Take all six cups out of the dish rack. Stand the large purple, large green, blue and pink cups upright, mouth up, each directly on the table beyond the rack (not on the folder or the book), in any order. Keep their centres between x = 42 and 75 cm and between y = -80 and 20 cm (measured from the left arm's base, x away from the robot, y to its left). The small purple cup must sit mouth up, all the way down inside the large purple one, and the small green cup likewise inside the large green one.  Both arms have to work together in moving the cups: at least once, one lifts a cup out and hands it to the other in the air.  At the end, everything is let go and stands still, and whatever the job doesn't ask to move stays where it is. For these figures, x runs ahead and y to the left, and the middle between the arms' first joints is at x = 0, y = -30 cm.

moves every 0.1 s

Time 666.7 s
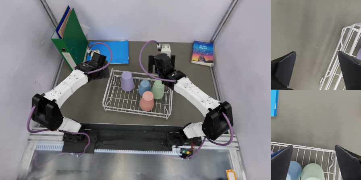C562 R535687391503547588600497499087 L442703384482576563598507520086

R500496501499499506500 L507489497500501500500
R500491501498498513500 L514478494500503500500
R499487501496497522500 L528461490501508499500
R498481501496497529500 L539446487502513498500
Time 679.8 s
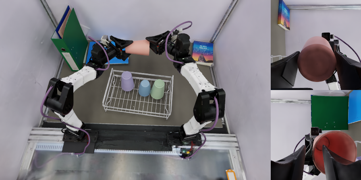C562 R515655407431508572511599499035 L495666408574502567500400503070

R497501501
R500500501
R501500501
hold
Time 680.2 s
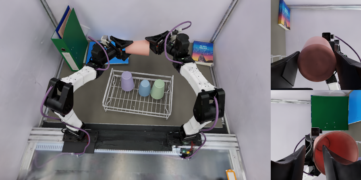C562 R515655408432508573511599499035 L495666408574502567501400503070

hold
hold
hold
hold
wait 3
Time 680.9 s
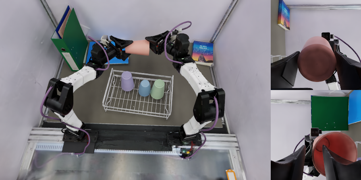C562 R515655408432508573511599499035 L494666407574502567500400503070

R500500500500500500465
R500500500499500500465
R500500500499500500477
R500500500500500499495
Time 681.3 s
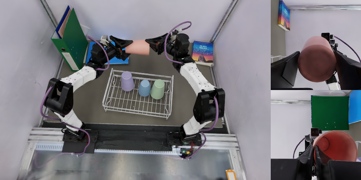C562 R515655408432509573510599498005 L494665408574502568501400502070

R500500501500500499495
R500500500500500499495
hold
R501500500
R501501500
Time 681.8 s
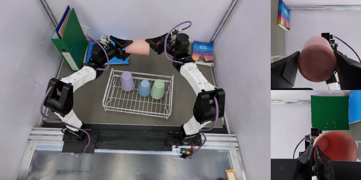C562 R515655408432509573510599498005 L494665408574502568500400502070

R500501500
hold
L500501500499500501517
L500501500499500501517
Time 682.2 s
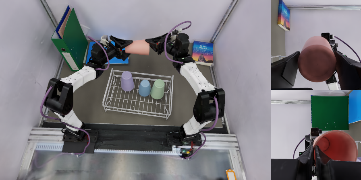C562 R515655408432509573511599498005 L494665408574502568500400503077

L500501500499500501516
L500502500
L500504500
L500503500
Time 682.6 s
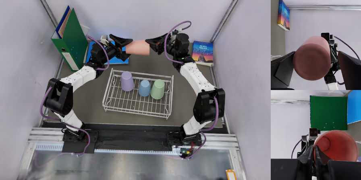C562 R515656408432510573512599498005 L494665408574502568501400503085

L500503500
R513499500 L490502500
R526499500 L481501500
R540501509500499497495 L481504492502501506500
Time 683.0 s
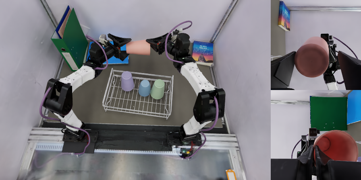C562 R517656408432509573512599498005 L491664409573503568501400503086

R549503516501498492495 L487509483503504512500
R548510523502497480495 L498518475505507521500
R541518526502495471495 L502527474506509528500
R534529526500493464495 L503537477505510534500
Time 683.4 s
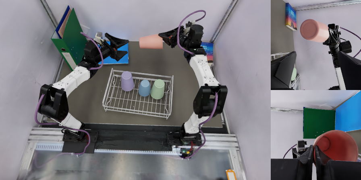C562 R533655417437515576524597501005 L488662404574506567513401495086

R532540524498492460495 L504541480505511537500
R532550523497493458495 L504538481506511538500
R533557522496494457495 L505537478507512538500
R536560522496496457495 L504537477507512538500
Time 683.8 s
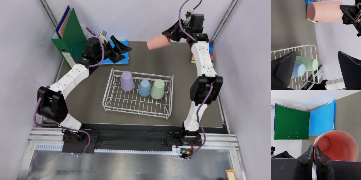C562 R541664430444539573562578506005 L489670398575528560546413484086

R538559523497497456495 L501538479508511539500
R537559522498498456495 L499538481508510539500
R535558521498498455495 L497539483508509540500
R534558520499498455495 L496539484508509540500
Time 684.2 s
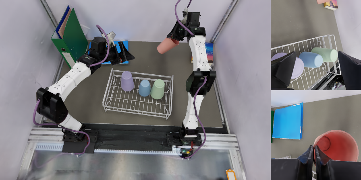C562 R552679440464558573588547505005 L490675392569545556569434469086

R528557520499497455495 L495540485508508540500
R522556516500497457495 L494542487508508541500
R520553515501497458495 L493545488507508541500
R519547512502498465495 L492544490507507541500
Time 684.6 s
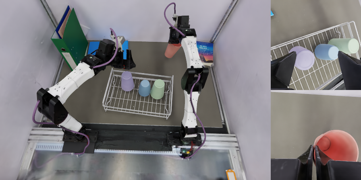C562 R557696444487570571599510508005 L491680386557559557582464455086

R517544512503499472495 L491545492506506540500
R514538510502500482495 L491545492505505535500
R511530507502500489495 L490542492504504530500
R507514506503500494495 L490534496502502522500
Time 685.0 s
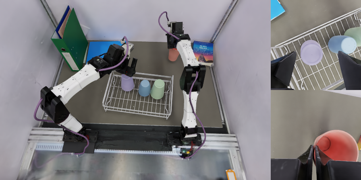C562 R560708446498571570599493510005 L490686383544567559584490447086

R504507505503500496495 L491531499500500516500
R503502503502500497495 L492530500497499512500
R502501501 L495529499496499509500
R502503499 L497529498496499508500
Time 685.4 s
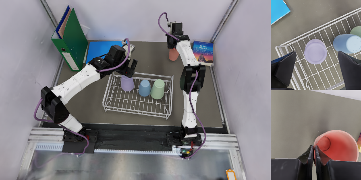C562 R561708447500570571599491510005 L489687383541568561585497447086

R501503499 L498528498495499508500
R501503498 L498526498496500507500
R500502498 L499517498497500504500
L499507499
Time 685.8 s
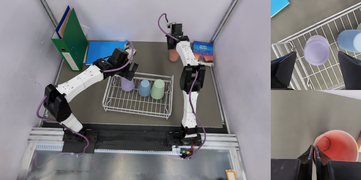C562 R561710447501571571599489510005 L488694383535573558585500448086

R499498499
R499496500 L501496501
R500496500 L501496500
R500496500 L501496500
R500496500 L501496500
R500496499 L501496500
R500496499 L501496500
R500496500 L501496500
R500496500 L501496500
R500496499 L501496500
R500502500501501502495 L503506503
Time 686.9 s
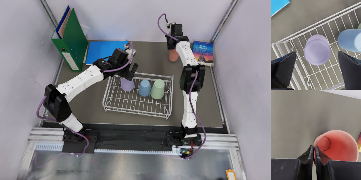C562 R561710447501571571599489510005 L488695383535573558585501448086

R500506500501502502495 L504515505
R500506500502502502495 L503516505
R500503501502502503495 L502521504
R500499503504503504495 L503520505
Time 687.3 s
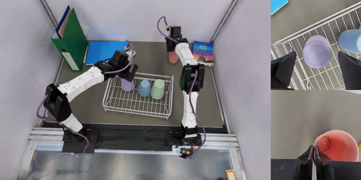C562 R561715446501572570599489510005 L488698383535573558585501448086

R500496503504503504495 L503520505
R500498502503503504495 L502519505
R500499502502503504495 L502516505
R500500502502503504495 L502517504
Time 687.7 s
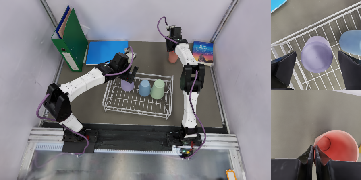C562 R561715447501570572599490509005 L488702383536572559585500448086

R500501501501503504495 L501516504
R501503500501503504495 L501517503
R501504499500503503495 L501517503
R501504499500503503495 L501518503
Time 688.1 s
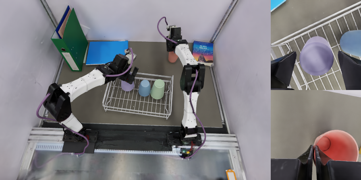C562 R561715447501569573599491508005 L489704383536572560585500448086

R501505499499502503495 L501516503
R501505499499502503495 L501513503
R501505498499502503495 L500512503
R501505498499502503495 L500512502
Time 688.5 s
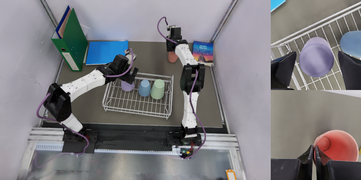C562 R561715447501568573599491508005 L489705384537571560585500448086

R501505498499502503495 L500513502
R501505498499502503495 L499513502
R501505498499502502495 L499512501
R500505498 L500508500
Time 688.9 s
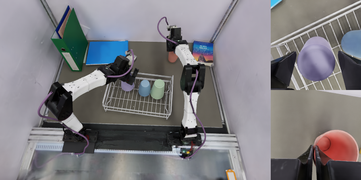C562 R561714447501567574599492506005 L489708384536573559585500448086

R500505498
R500505498
R500505498
R500505498
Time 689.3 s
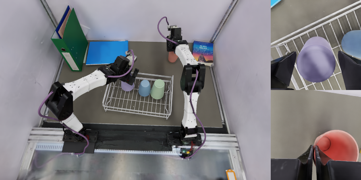C562 R561714447501567574600493505005 L489708384536573559585500448086

R500505498
R500505498498499500521 L500499500500500500460
R499505498498499500521 L500499500500500500460
R500494498498499500519 L498487498499500501460
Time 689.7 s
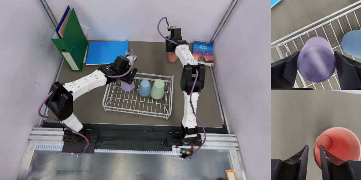C562 R560715447500568573600494505023 L489708384536573559585500448070

R500481501 L496475495497500503460
R500462501500499501500 L495452494497500503460
R498446502502500503500 L496433495498500502460
R496446496502500510500 L496420496
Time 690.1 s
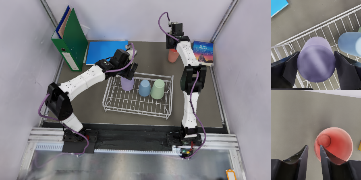C562 R559705446498568573600497505025 L490694385536572559585500448070

R492457487499500517500 L496417494497500501490
R489465477496499524500 L498434495495499495490
R488453473498500530500 L499453495493497489490
R485438472501501533500 L499476496488495479490
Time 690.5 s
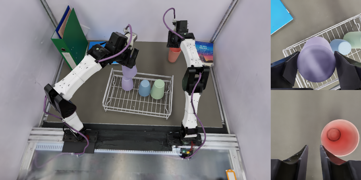C562 R557700441485571569598519503025 L492671386542568560585494448070

R481433469503500535500 L500483504486493471490
R476438468503500536500 L504483510487491464490
R474447468502499536500 L508480512489491459490
R473449471502499536500 L512475511491491456490
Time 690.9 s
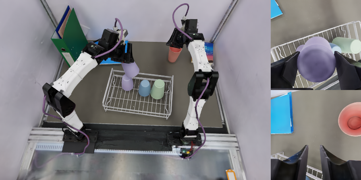C562 R552686430464563569586550498025 L490674391552566554585464462070

R474447474504499536500 L513463512494491453490
R474444475505500536500 L513455514497490452490
R474442474506500536500 L512452515498490452490
R472440475507500536500 L511454515498491452490
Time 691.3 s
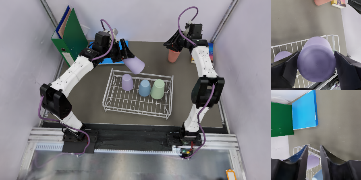C562 R546679421449552569568573494025 L491674395565553555573435477070

R472440475507500536500 L510454516498491452490
R471442475507500536500 L508454516498491452490
R470443476507500536500 L507452516498490452490
R470445479508500533500 L506451515499491453490
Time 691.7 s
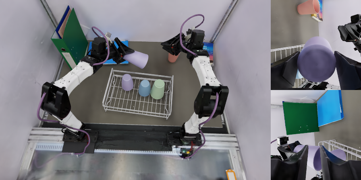C562 R538669412437531571535593490025 L493674402573531561542409496070

R467447481509500530500 L504453515499491454490
R465453486510499523500 L503462515499492461490
R468459489509499516500 L502473517498493468490
R479466496509500509500 L501480514499495479490
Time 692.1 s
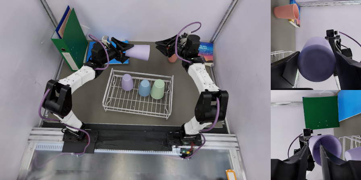C562 R528661407431516571513599491025 L495670406575511565511401504070

R490473500509501505500 L499481509501497486490
R497480502508502502500 L497480505503497491490
R499484503508502500500 L497481503504498493490
R499485502508502499500 L497485502503498495490
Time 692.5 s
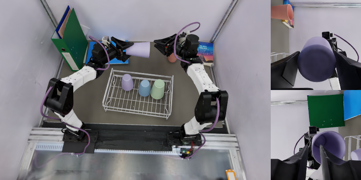C562 R526659406430512570509599492025 L495668407575507566505400505070

R499486502508502499500 L497488502503498496490
R499487502507502499500 L497491502502498497490
R499489501506501499500 L497494502
R499492500504501499500 L497496501
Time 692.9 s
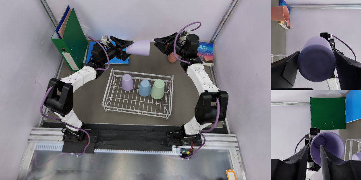C562 R526656407432509572509599496025 L495666407574503567501400503070

R499495500 L498498501
R500497500
hold
hold
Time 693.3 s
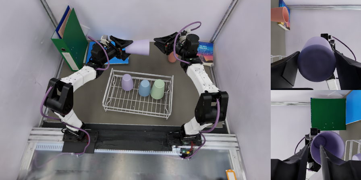C562 R526656407432509573510599498025 L494666408574502567501400503070

hold
R491498501500500500510
R484497501500499500510
R480497501500499500508
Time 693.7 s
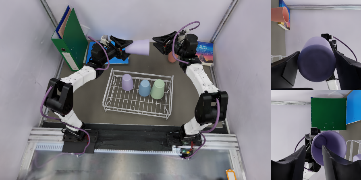C562 R523655406431508572510599499034 L494666408574502567501400503070

R481499503
R486503505
R489506507498502500500
R490508507497502500500
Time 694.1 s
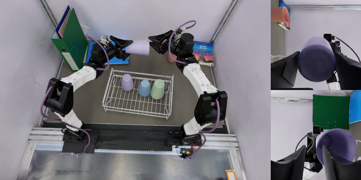C562 R519653406431507572511599501035 L494666408574502567501400503070

R493509507497501500500
R493509508497501500500
R493509508497501500500
R490509508497501500500
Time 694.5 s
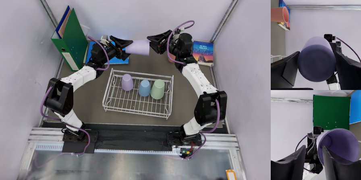C562 R516652406431507572511599501035 L494666408574502567501400503070

R492510508497501500500
R495511508496501500500
R498512509496501500500
R498511509496500500500
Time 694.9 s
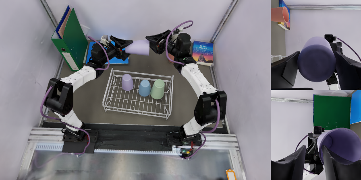C562 R515652406432506573511599502035 L494666408574502567501400503070

R498512509496500500500
R498512509496500500500
R498513507496500500500
R499509504497500500500
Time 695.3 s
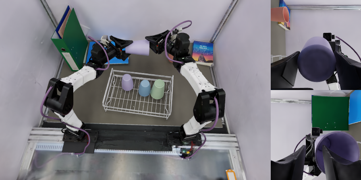C562 R515655408432508573511599499035 L494666408574503567501400503070

R500503501
hold
hold
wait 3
R500500500499500500465
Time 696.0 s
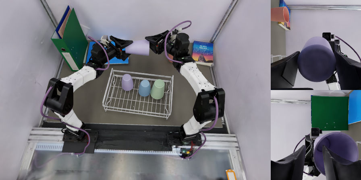C562 R515655408432509572511599499029 L494666408574503567501400503070

R500500500500500500465
R500500500500500500477
R500498500502500500495
R500498500502500500495
R500498500502500500495
R500498500
R500498500
R500498500
R500498500
R500498500
R500498500
R500498500
R500498500
R500498500
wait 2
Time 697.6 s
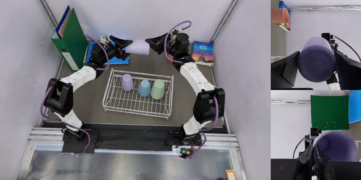C562 R515655408432509572510599497005 L494665408573502568501400502070

L500501499499500500517
L500501499499500500517
L500501500499500500516
R501504499
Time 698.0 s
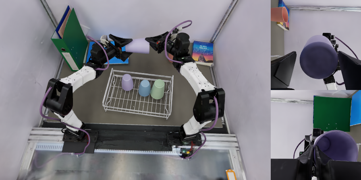C562 R515653408432505573510599503005 L494665408573503568499400505085

R501508499495500500495 L501502500
R501508499495500500495 L501502500
R501508499495500500495 L501502500
R513508499495500500495 L491502500
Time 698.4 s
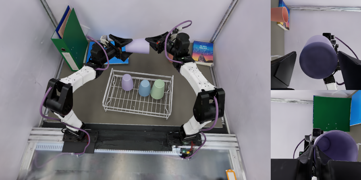C562 R515653408432506573511599502005 L494665408573503568499400504085

R526507499495500500495 L482501499
R542506502497500495495 L495503490506503506500
R554502504499499490495 L510506481509507511500
R554504503501498480495 L528511473515512518500
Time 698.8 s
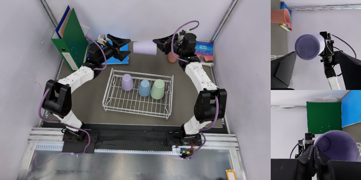C562 R528659411436514575516599495005 L492665406575503567505400499085

R550503503502495471495 L537515469519516524500
R544509503503493465495 L539519469522518528500
R543526505500493460495 L537519472525518529500
R542546505496494458495 L535518474527519530500
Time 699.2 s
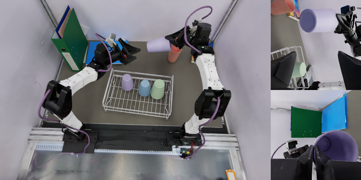C562 R542656414442526577541591500005 L502668397583508555523405480085

R543555505494495457495 L535523475526519530500
R546556506495497457495 L535529477525519531500
R548552507497497456495 L535535478524519532500
R547550508498498456495 L535542480523518533500
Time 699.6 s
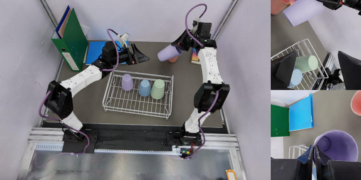C562 R554672416455551573573568497005 L513669388589516542538423449085

R546548510500498456495 L534547480523518534500
R543549510500498456495 L532547481523517534500
R542550511501499455495 L531547482523516534500
R536555510500499456495 L529547484524516534500
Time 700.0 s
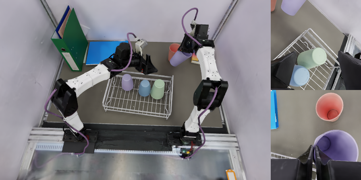C562 R568687418483567572596529496005 L526677377590533528542454422085

R529558511500498457495 L528547485524515534500
R522550512501498465495 L525548486523515534500
R519542514503499472495 L523547486522514533500
R515530513504500481495 L520544487518510527500
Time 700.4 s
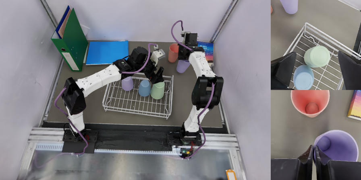C562 R573705418503573568600498498005 L536684370584549523535485408085

R510522512505500488495 L517542489514507522500
R505511511505500493495 L509534495508502515500
R502504510504499496495 L504525503505500510500
R500500509503499497495 L500517507502498506500
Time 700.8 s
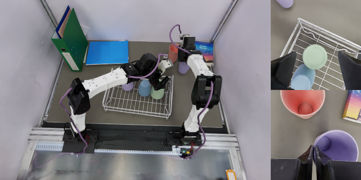C562 R575709419508571570600492498005 L539691365579557523530497405085

R499501507 L501513508501498504500
R499502505 L501512507500498504500
R499503504 L502512506500498503500
R498503503 L502512505500498503500
